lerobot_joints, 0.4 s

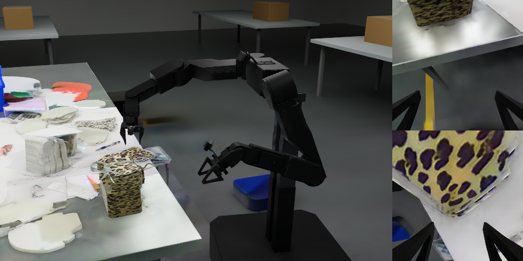R joints -84 17 114 -38 -68 58 47, 694 -184 37, 2 -1 -100, 100 -8 2, 64. L joints -20 -10 6 130 5 -1 -54, 427 266 52, 82 7 -56, 0 -99 -12, 99. Torso joints 120. Base. Camera 677 1778 803, -14 -93 -34, -99 15 0
{"right_j1.pos": -83.5, "right_j2.pos": 16.9, "right_j3.pos": 113.7, "right_j4.pos": -38.0, "right_j5.pos": -67.7, "right_j6.pos": 58.1, "right_j7.pos": 46.7, "right_grip.pos": 64, "left_j1.pos": -20.3, "left_j2.pos": -10.2, "left_j3.pos": 6.3, "left_j4.pos": 129.5, "left_j5.pos": 5.2, "left_j6.pos": -0.6, "left_j7.pos": -54.4, "left_grip.pos": 99, "t1.pos": 120.0, "forward.pos": 0.0, "left.pos": 0.0, "turn_left.pos": 0.0}

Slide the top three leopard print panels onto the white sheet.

{"right_j1.pos": -83.2, "right_j2.pos": 16.5, "right_j3.pos": 113.7, "right_j4.pos": -37.8, "right_j5.pos": -67.5, "right_j6.pos": 58.1, "right_j7.pos": 46.7, "right_grip.pos": 65, "left_j1.pos": -20.3, "left_j2.pos": -10.2, "left_j3.pos": 6.3, "left_j4.pos": 129.5, "left_j5.pos": 5.2, "left_j6.pos": -0.6, "left_j7.pos": -54.4, "left_grip.pos": 99, "t1.pos": 120.0, "forward.pos": -0.1, "left.pos": 0.0, "turn_left.pos": 0.0}
